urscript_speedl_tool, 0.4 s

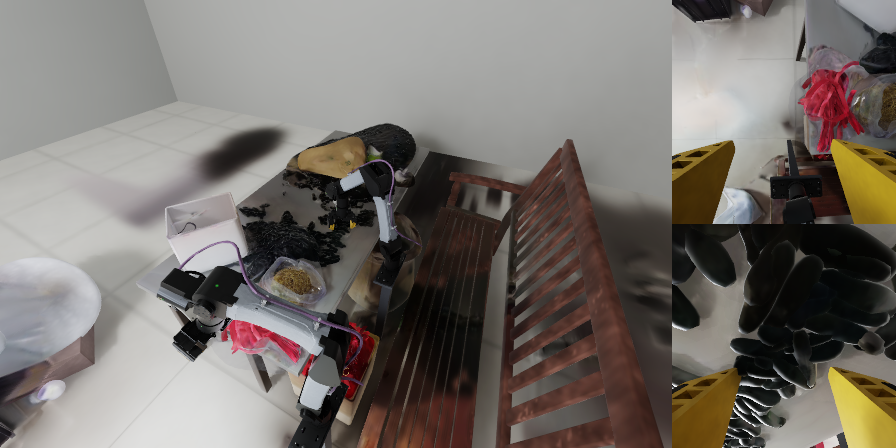R 28 928 1093, -1 100 1, 99 0 14, 83. L -309 641 369, -38 90 22, 48 -1 88, 93. Camera 950, 0 64 77, 100 0 0

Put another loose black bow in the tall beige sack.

speedl(in_tool([-0.002, 0.002, 0.001, 0.00, -0.01, 0.00]), a=5) # right
rq_move(72) # right
speedl(in_tool([0.000, 0.000, 0.000, 0.00, 0.00, 0.00]), a=5) # left
rq_move(0) # left
